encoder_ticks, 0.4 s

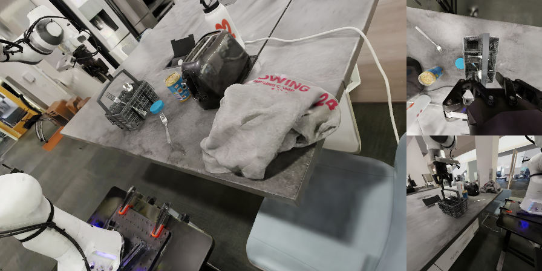R joints 32 23 2 -92 0 117 28, 562 377 231, 1 1 -100, -9 100 1, 63. Camera 134 -729 509, 39 70 -59, 47 -71 -53
2414,2308,2069,1002,2046,3377,2366,63

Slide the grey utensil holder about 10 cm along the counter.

2414,2279,2069,1042,2046,3295,2366,88
